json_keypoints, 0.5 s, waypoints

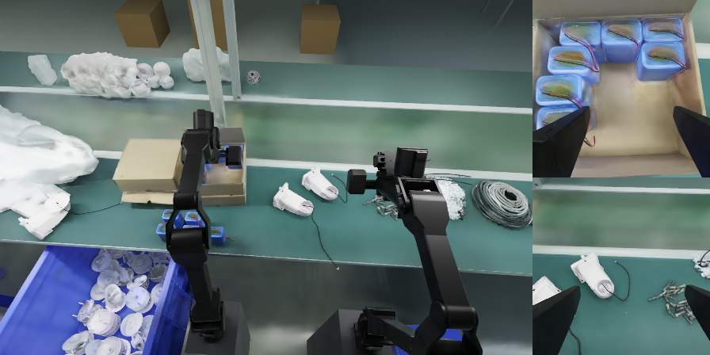R 352 -212 302, 79 2 -61, 4 -100 1, 86. L 468 269 202, 53 2 -85, 5 -100 0, 69. Camera -123 65 876, 61 3 -79, 6 -100 1
{"right": {"points": [257.1, -215.0, 375.1, 350.1, -159.1, 301.3, 354.1, -265.1, 302.3]}, "left": {"points": [404.7, 266.7, 304.2, 470.0, 225.0, 202.4, 465.8, 314.0, 202.2]}}

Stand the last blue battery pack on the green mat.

{"right": {"points": [257.1, -215.0, 375.1, 350.2, -159.2, 301.4, 354.1, -265.1, 302.4]}, "left": {"points": [479.5, 229.5, 282.4, 545.6, 187.6, 181.1, 540.9, 276.7, 180.4]}}
